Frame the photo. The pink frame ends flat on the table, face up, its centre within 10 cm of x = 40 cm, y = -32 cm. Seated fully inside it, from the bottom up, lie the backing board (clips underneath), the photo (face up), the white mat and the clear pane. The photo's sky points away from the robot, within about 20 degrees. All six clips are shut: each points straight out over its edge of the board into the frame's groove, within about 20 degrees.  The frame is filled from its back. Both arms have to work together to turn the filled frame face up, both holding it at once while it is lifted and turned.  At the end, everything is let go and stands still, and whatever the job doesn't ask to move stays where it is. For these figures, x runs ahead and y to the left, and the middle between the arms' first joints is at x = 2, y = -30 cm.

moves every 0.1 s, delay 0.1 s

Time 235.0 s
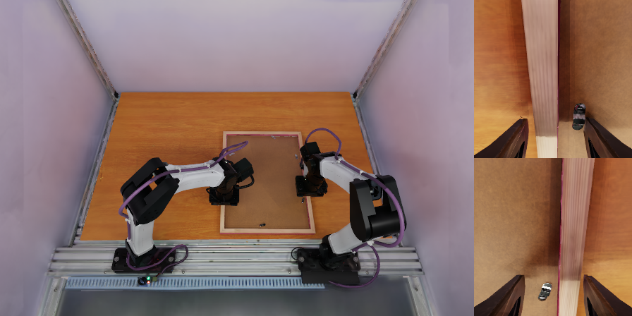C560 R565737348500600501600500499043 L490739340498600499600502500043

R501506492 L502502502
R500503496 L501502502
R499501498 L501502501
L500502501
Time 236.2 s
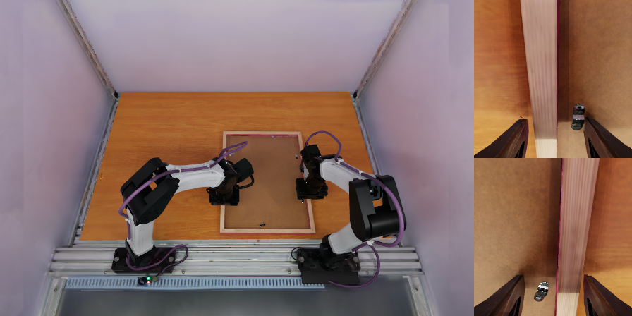C560 R565739346499600499600501500043 L490740340499600500600501500043

hold
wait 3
R501501500500501500476 L499501501500500499476
R502501500500501500476 L498501501500499500476
R504501500500501500483 L495501501501500500484
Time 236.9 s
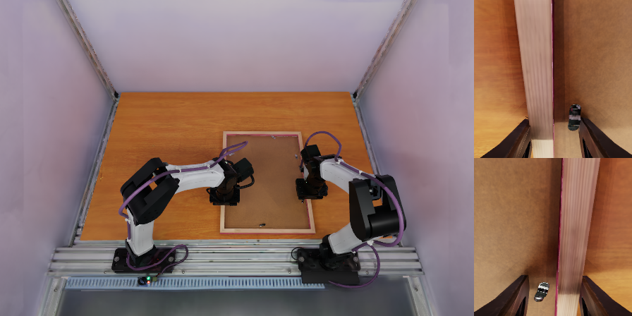C560 R566739346499600499600501500032 L490740340499600500600501500032

R502501500500499500492 L496502501501500500491
R502501500500499500492 L496502501500500500491
R502502500500499500492 L495502501500500500492
R502501500 L495502500
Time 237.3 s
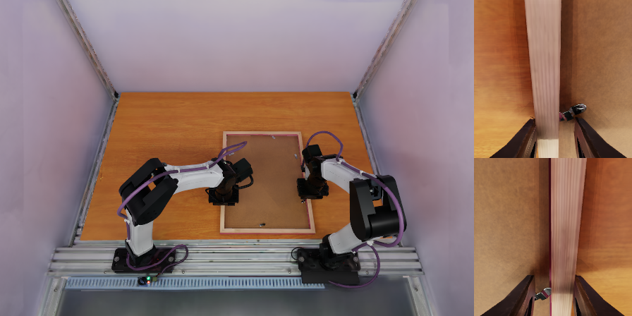C560 R567739346499600499600501499027 L489740340499600500600501500028

R502502499 L496502500
R502501500 L496502500
R502501500 L496502500
R502501500 L496502500
R502502500 L496502500
R502501500 L496502500
R502502500 L496502500
R502501500 L496502500
R502502499 L496502500
R502502499 L496502500
R502501500 L496502500
R502501500 L496502500
R502502499500499500514 L496502500499500501514
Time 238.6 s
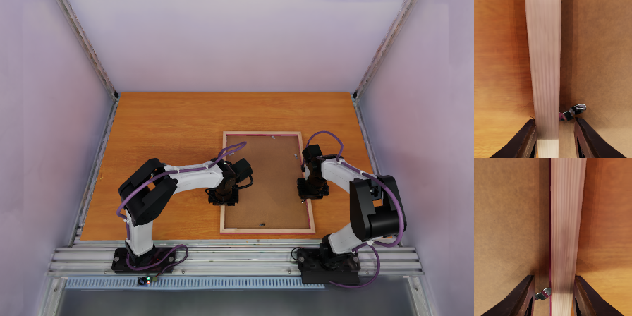C560 R567739346499600499600501499027 L489740340500600501600500500028

R502501500500499500509 L496502500499500501509
R502502499500499500506 L496502500499500501506
R499501499 L497502500
L497502500
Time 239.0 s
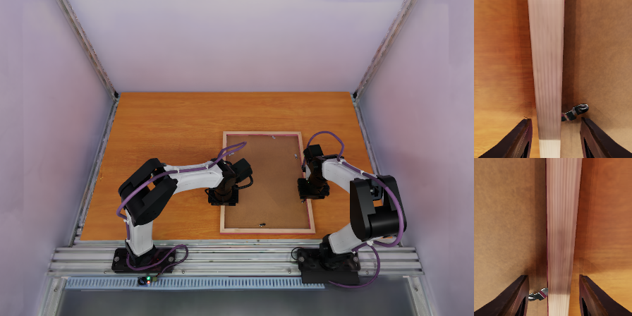C560 R567739346499600499600501499036 L489740340499600501600501500037

L497501500
L497501500
R500493499 L497493500
R500485499 L497485500
R500473499 L497473500
R500461501 L498462501
R499463503 L499463501
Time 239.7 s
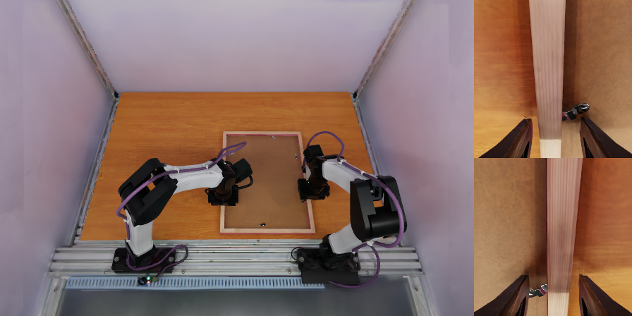C560 R567738345499600498600501500036 L489739339499600500600501500037

R499470505 L499466502
R500481501 L499473501
R500486501 L499477501
R499486504 L501478503
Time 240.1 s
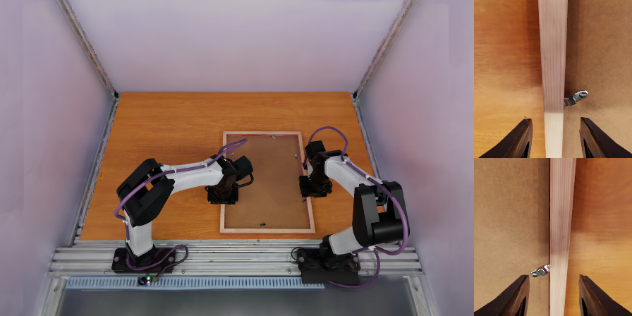C560 R567733345499600498600501500036 L488736339497600499600503500037

R499486505 L502478503502500497500
R499487506 L502480504502500497500
R499491504 L501486502
R500495502 L499495501
